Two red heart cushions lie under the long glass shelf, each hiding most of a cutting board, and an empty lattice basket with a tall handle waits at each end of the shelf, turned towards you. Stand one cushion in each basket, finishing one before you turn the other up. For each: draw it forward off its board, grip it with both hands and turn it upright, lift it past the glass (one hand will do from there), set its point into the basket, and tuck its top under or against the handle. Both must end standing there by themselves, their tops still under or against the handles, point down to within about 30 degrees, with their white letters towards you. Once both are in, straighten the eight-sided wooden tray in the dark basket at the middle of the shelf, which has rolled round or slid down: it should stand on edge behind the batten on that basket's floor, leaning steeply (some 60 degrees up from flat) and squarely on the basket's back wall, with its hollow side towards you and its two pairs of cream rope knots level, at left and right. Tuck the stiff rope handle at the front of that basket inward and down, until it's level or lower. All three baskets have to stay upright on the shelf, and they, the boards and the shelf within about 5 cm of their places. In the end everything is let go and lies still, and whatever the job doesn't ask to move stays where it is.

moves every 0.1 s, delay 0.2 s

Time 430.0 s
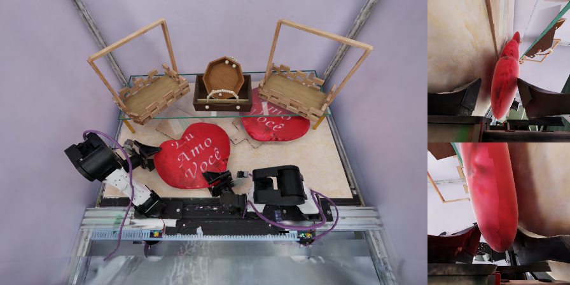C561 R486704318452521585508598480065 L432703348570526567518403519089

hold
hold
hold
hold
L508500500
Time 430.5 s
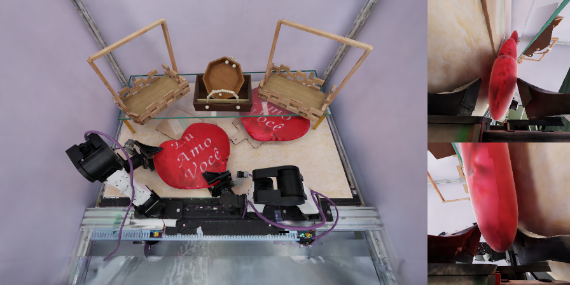C561 R486704318452521585508598480065 L433702347570524567517403517089

L515499502499501500500
L514499502
L511498507
L506499509
L507500507
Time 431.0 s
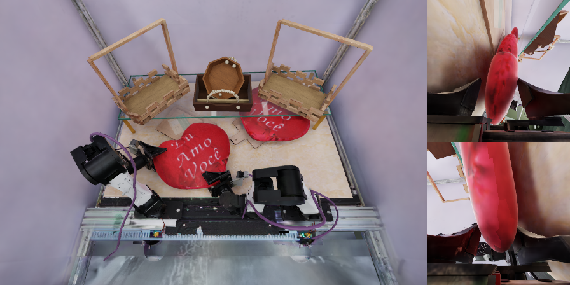C561 R485704318452521585508598480065 L438702346572524565516403518089

L503500508
L501500509
L500501508
L503502506
L504502507500499503500
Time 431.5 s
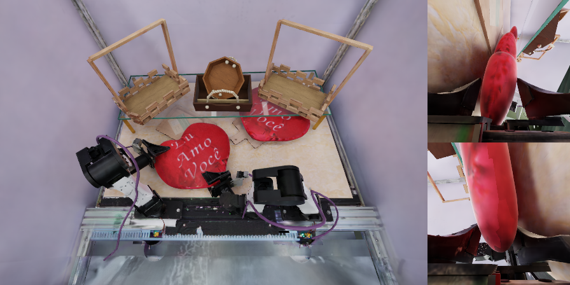C561 R485704318452521585508598480065 L442701347572523565515403518089

L503503507500499503500
L499503508500498504500
L497504506500497504500
L496505505499497504500
L496505504499498504500
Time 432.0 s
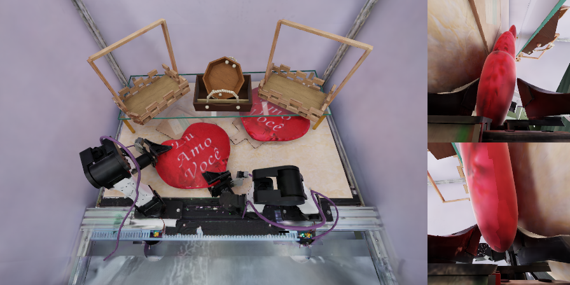C561 R486704318452521585508598480065 L444700348573521565514402516089

L496505504499498503500
L497505504499498504500
L497505504499498503500
L497504503499498503500
L498503502
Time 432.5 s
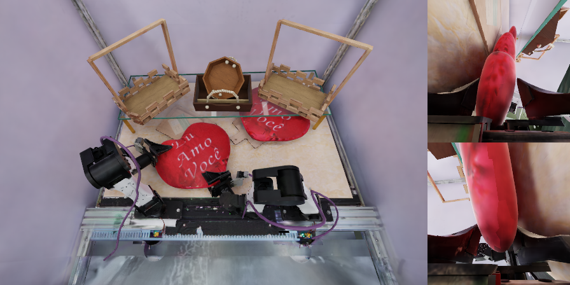C561 R486704318452521585509598481065 L444700348572522566515403517089

L499502501
hold
hold
hold
hold
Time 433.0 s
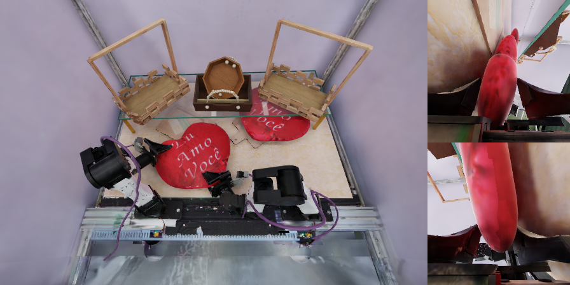C561 R486704318452521585509598481065 L443701349570525567517403518089

R500500500499496497525 L501500499500501499460
R500501500498493494525 L500500499500501499460
R505501490497490492523 L500500499500501499460
R514502483497491490500 L501499499500501499460
R526506480497488487500 L501501499500501499460
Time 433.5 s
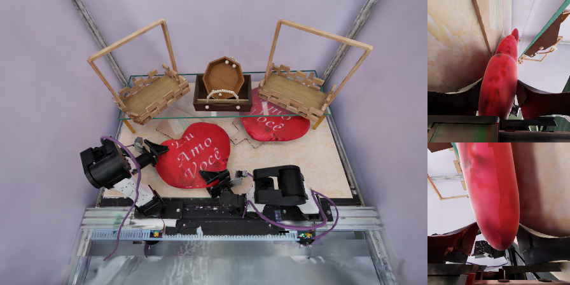C561 R484703316447523582510597480087 L443702349570525567518403517073

R532507482497485486500 L501503499500501498460
R525507487498487489500 L501505499
R516506493500492492500 L501507499
R508507498501497494500 L501506500
R509509501501500495500 L500505500
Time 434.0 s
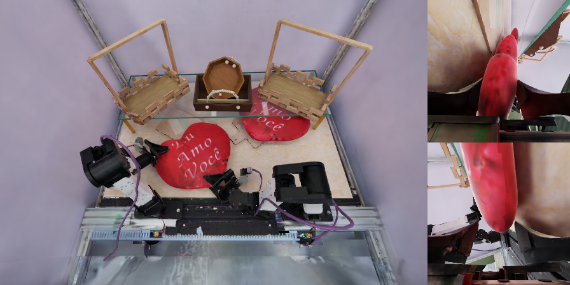C561 R490702310437531571522595478088 L444702349571524566517403517073

R510508503501501495500 L499504500
R510507504501502496500 L499504500
R520505509501494496500 L499504500
R529501515500486497500 L500504500
R531495520500480499500 L499504500
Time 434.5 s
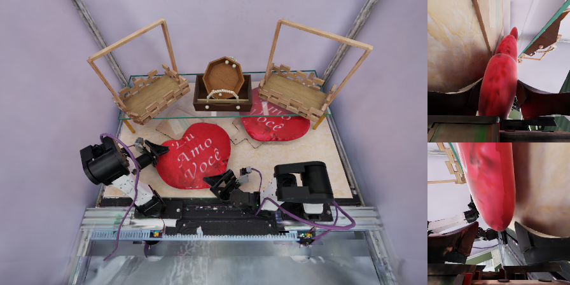C561 R491704309436534569527594479088 L444702349572523566516403516073

R523489518500476502500 L500504500
R513488510500472503500 L499503500
R508487505500469504500 L500503500
R507486503500467504500 L499503500
R506487501500466505500 L500503500
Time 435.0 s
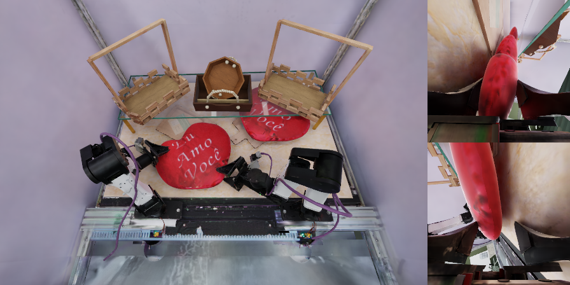C561 R506706322429540558535591480088 L444702349572522566515402516073

R502491500500464504500 L499503500
R497491501500463504500 L500503500
R491491503500462504500 L499503500
R492496502499462503500 L500502499
R495504500497463502500 L500502499
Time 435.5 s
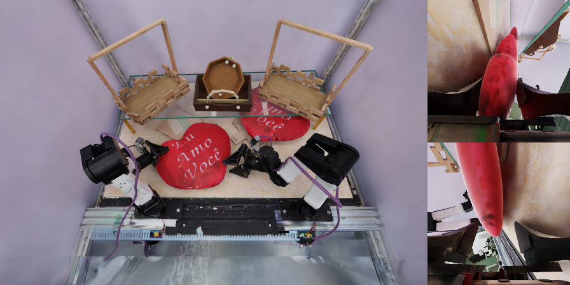C561 R511702331414538534537592490088 L444702349572522566515402516073

R499507500495463502500 L500502499
R492507499495470502500 L500502499
R486505498495476502500 L500502499
R486504492496483502500
R485502492496489502500
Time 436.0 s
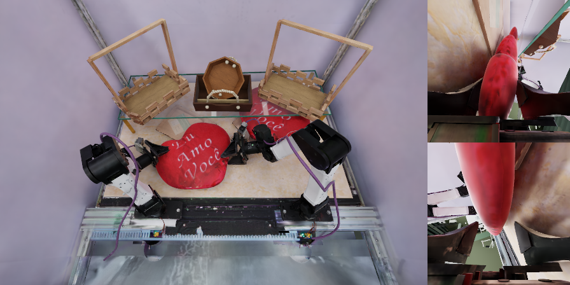C561 R508703339407536502536593503088 L444702349572522566515402516073

R484501492497492502500
R482499496498495502500
R482497499499496502500
R483497501499497502500
R484497502
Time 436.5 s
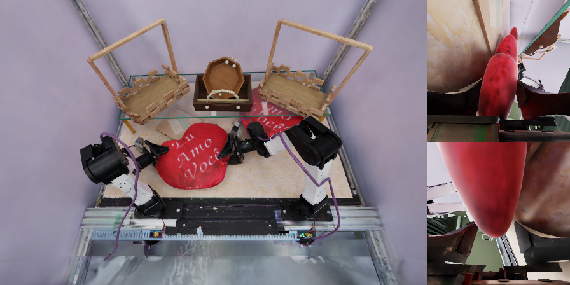C561 R504704338407536492536593504088 L444702349572522566515402516073

R484498503
R484498503
R486498503
R489498504
R491499503
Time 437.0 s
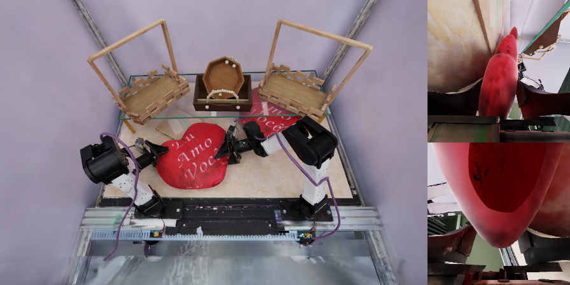C561 R501704338407535490535594504088 L444702349572522566515402516073

R492499504
R492499504
R492499504
R493499503
R495498501
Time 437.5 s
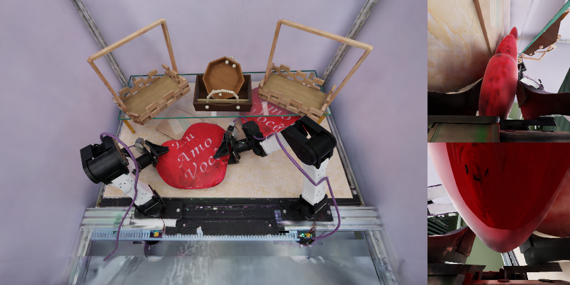C561 R500704338407535489535594504088 L444702349572522566515402517073

R497498501
R499499501
hold
hold
hold
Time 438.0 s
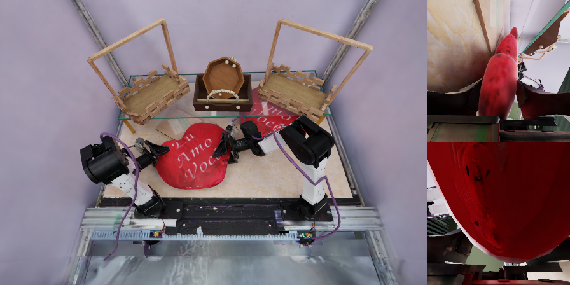C561 R498704339407535489534594503088 L444702349572522566515403517073

hold
R500500500500500500460
R500500500500500500460
R501501500500500499460
R501502500500500499460
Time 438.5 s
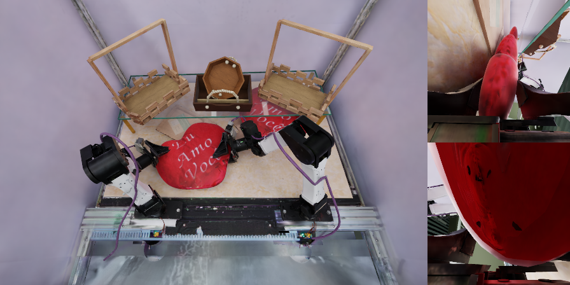C561 R498703339407534489533594504075 L444702349572522566515402516073

R501502500500500499460
R501502500500501499460
R508496488502503500490 L507494492502502502490
R514491476505505500490 L514486484505504502490
R520486465506506501490 L520480478507505503490
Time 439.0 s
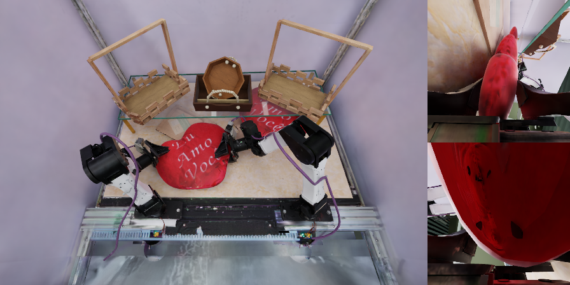C561 R498703339406534489533594504071 L444702349572522566515402516073

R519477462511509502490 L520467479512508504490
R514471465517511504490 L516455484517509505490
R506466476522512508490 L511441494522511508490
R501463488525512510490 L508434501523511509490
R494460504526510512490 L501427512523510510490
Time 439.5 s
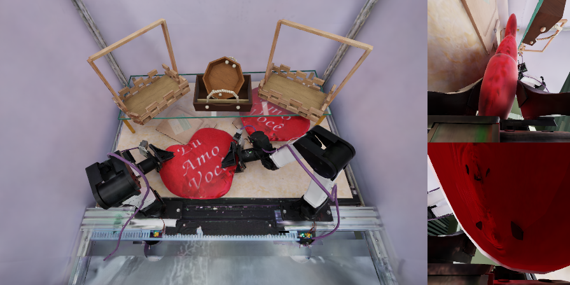C561 R505698324406533497533594505071 L452695339576521562519402509073

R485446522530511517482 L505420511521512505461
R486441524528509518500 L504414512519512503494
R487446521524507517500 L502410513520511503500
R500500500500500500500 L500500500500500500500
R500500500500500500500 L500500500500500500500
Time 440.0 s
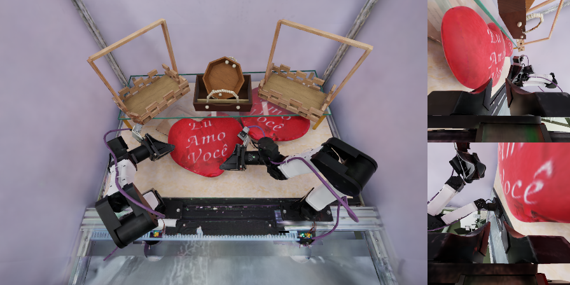C561 R504687324404523514526593526030 L452675344576522561539409485030

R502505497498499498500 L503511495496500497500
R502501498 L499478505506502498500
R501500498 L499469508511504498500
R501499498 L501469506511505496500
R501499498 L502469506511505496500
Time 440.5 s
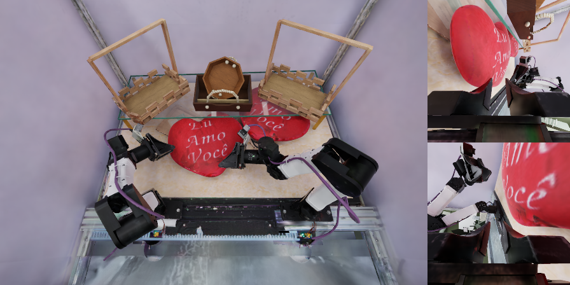C561 R503686325404522516525593528030 L451680344572531562544411493030

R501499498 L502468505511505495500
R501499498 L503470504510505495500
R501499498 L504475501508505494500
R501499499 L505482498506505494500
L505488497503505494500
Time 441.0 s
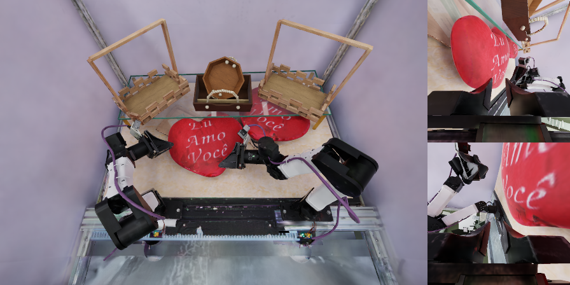C561 R503686325404522516525593528030 L450676346572529563546412488030

L504493497502504495500
L503496498501502497500
L501499498
R501499499
R501499498 L500503499
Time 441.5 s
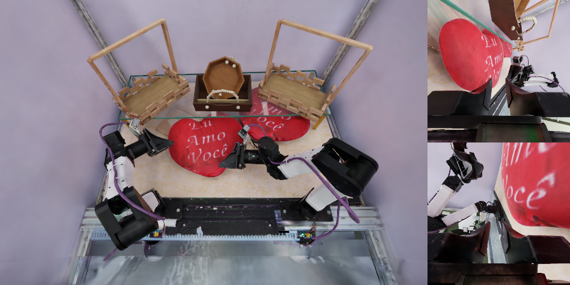C561 R503686325404522516525593528030 L451672345576522561541411481030

R501499498 L500503499
R501499498 L500503499
L500503499
L500503499
L500503499
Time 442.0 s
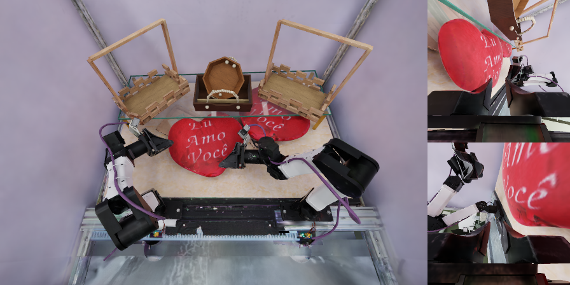C561 R503685325404521516525593528030 L451671345576522561541411481030

L500503499
L500503499
L500503500
R505504497496508500540 L497499501501501503540
R510507494493516500540 L495495502502503507540
R513509494490523501540 L492490503504505510540
R510506499490527502521 L490485504506506512521
